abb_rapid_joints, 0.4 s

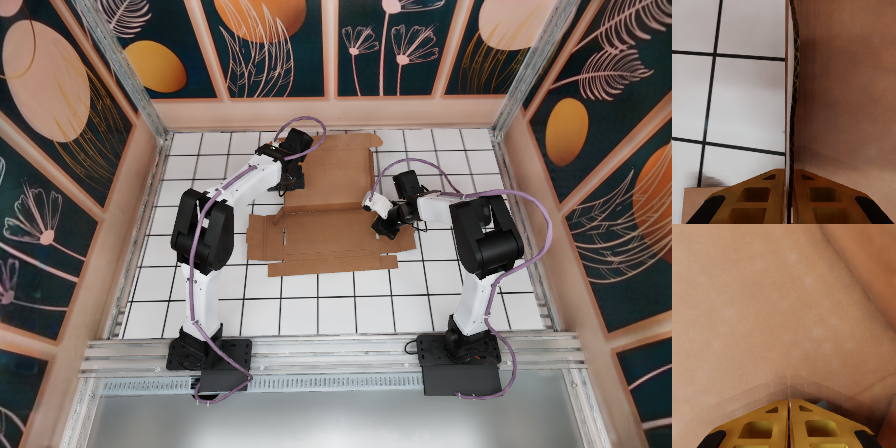R joints 18 109 58 -17 -25 -40, 355 -126 15, 20 50 -84, 88 -46 -6, 0. L joints -27 118 96 -47 -21 -29, 450 137 109, 45 16 -88, 11 -99 -13, 2. Camera -167 2 965, 49 -1 -87, -2 -100 0
T_ROB_R: MoveAbsJ [18.3,108.7,57.7,-16.5,-25.3,-39.8], vmax, fine, tool0;
T_ROB_R: g_MoveTo 0.0;
T_ROB_L: MoveAbsJ [-27.1,118.3,96.3,-47.3,-20.6,-28.6], vmax, fine, tool0;
T_ROB_L: g_MoveTo 1.7;

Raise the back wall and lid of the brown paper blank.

T_ROB_R: MoveAbsJ [17.7,106.1,56.5,-11.7,-29.0,-40.6], vmax, fine, tool0;
T_ROB_L: MoveAbsJ [-26.0,120.4,98.8,-43.0,-17.9,-23.5], vmax, fine, tool0;
T_ROB_L: g_MoveTo 0.0;
